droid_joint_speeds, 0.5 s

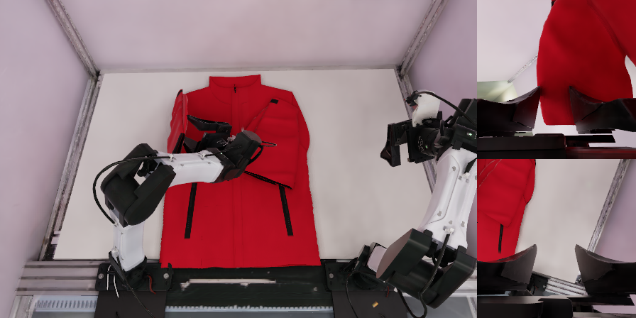R joints -31 69 69 -57 -32 -38, 271 -384 225, 66 21 -72, 30 -95 -1, 79. L joints -47 112 63 -4 -81 76, 372 163 173, 78 61 -13, -45 42 -79, 58. Camera -170 -1 954, 49 3 -87, 0 -100 -3

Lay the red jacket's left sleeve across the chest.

[0.00, 0.00, 0.00, 0.00, 0.00, 0.00, 0.03, -0.10, -0.18, 0.00, -0.31, 0.27, -0.78, 0.29]
